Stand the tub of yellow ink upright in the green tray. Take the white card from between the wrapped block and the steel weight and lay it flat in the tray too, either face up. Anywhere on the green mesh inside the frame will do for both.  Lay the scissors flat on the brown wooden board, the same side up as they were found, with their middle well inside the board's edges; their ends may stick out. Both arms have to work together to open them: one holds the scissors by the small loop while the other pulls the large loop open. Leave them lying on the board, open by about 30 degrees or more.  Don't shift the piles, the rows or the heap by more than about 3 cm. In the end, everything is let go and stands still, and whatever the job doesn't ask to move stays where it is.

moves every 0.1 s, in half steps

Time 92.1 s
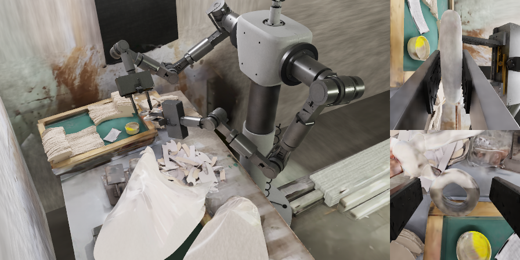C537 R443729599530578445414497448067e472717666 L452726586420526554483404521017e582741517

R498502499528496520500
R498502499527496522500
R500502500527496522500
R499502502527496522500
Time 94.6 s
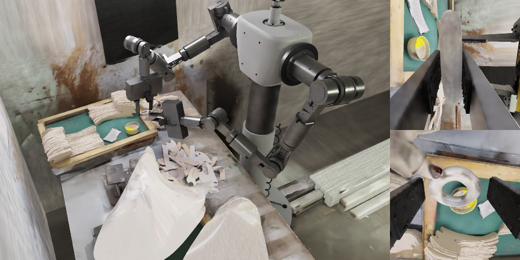C537 R442730599492600500422494438062e466705651 L452726586419526554483404521017e582741517

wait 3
R500502500
R500504500
R500504500
R498506499
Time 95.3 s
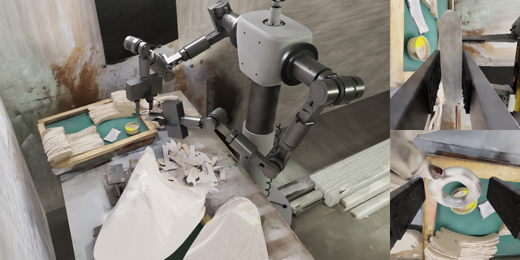C537 R442731599492600500422494438061e467705651 L452726586419526554483404521017e582741517

R498506499
R500504500502502501500
R500504500e511506490
R500502500500500500460e511506492
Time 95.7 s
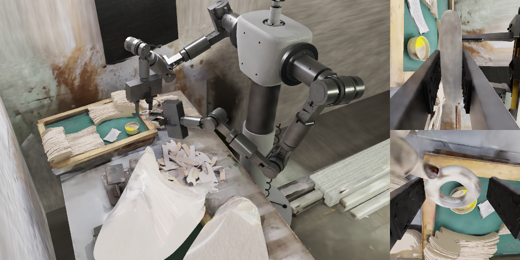C537 R442732600492600500421494439057e468706651 L452726586419526553483404521017e582741517

R503500499500500500460
R500500500500500500460
R500500500500500500460
R500500500500500500460
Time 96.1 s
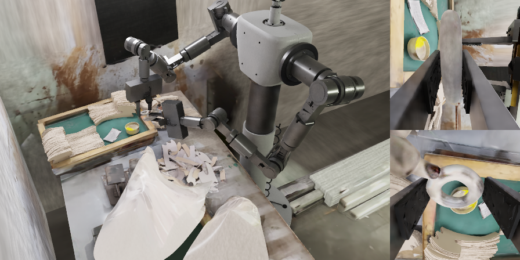C537 R442732600492600501421494439052e468706650 L452726586419526553483404521017e582741517

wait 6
L500500500500500500531
L500500500500500500531
L500500500500500500519
hold
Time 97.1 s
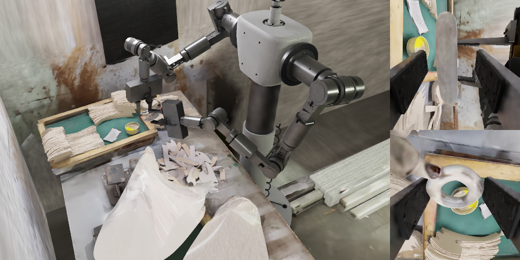C537 R442733600492600501421494439052e468706650 L452726586419525553483404521047e582741516

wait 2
L510496494
L520492487
L521494484
L521494484
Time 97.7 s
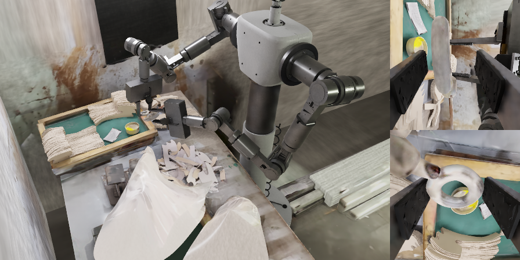C537 R442733600492600501421494439052e468706650 L455723583419524554484403520047e584742515

L522494486
L522494486
L513496491
L518470486
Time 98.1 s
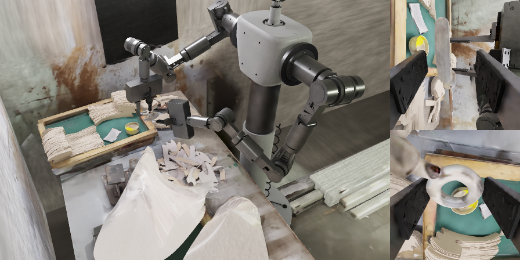C537 R442733600492600501421494439052e468706650 L459721581419524554484403520047e585743512

L529438481e488494479
L527426482e477490482
L520422485
L511458492
